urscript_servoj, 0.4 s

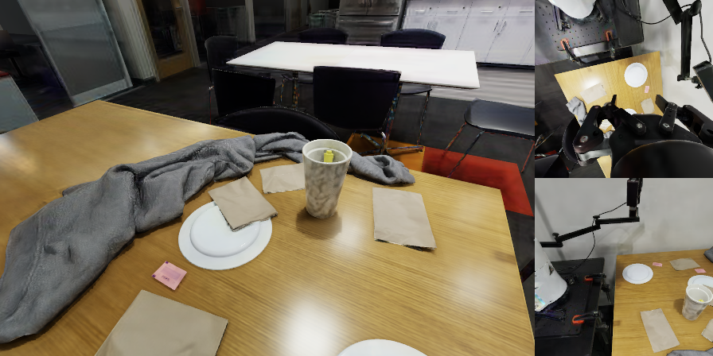R joints 3 -28 2 -149 15 118 11, 369 82 419, -5 21 -98, 25 95 19, 86. Camera 483 348 396, 40 -69 -60, -88 -47 -5
servoj([0.0525, -0.4955, 0.0399, -2.5924, 0.2555, 2.0534, 0.1918])
rq_move(5)

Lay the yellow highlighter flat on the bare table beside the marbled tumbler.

servoj([-0.0182, -0.3715, 0.0487, -2.5439, 0.2204, 2.1805, 0.3401])
rq_move(42)
